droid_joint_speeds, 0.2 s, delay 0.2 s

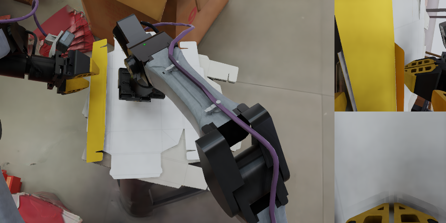R joints 37 143 119 -54 -12 30, 401 116 13, 4 28 -96, 14 -95 -28, 0. L joints 19 139 99 -65 59 19, 427 227 40, 15 -85 -50, 5 -49 87, 72. Camera 118 7 700, 34 4 -94, 10 -99 0

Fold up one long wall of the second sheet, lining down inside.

[0.00, 0.00, 0.00, 0.00, 0.00, 0.00, 1.00, 0.00, -0.01, 0.00, 0.00, -0.01, -0.01, 0.23]
